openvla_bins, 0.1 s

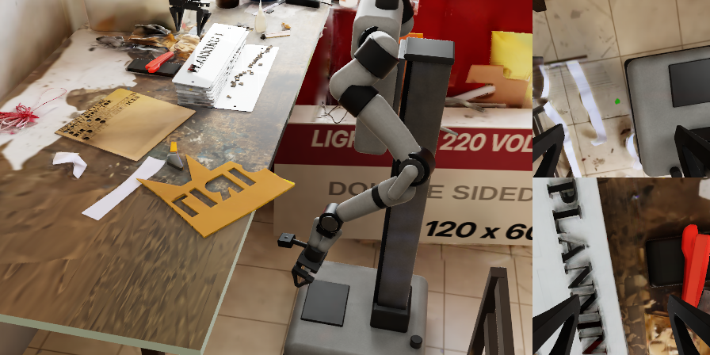R -245 -467 2091, -13 95 29, -92 -23 31, 71. L 111 285 1962, -28 70 66, 39 -55 74, 90. Base. Camera 1037, 0 -80 -60

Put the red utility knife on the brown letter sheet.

128 128 128 128 128 128 204 128 128 128 128 128 128 254 132 128 128
